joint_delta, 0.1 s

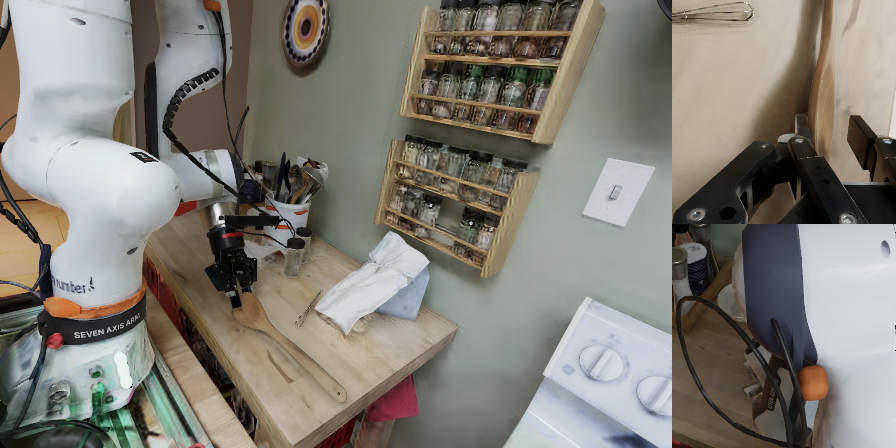R joints 24 -2 3 -167 -50 132 -39, 251 8 42, 0 -64 -77, -94 -26 22, 34. Camera -82 -529 495, 69 63 -36, 71 -68 18

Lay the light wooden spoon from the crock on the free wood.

R491505497503491500508502
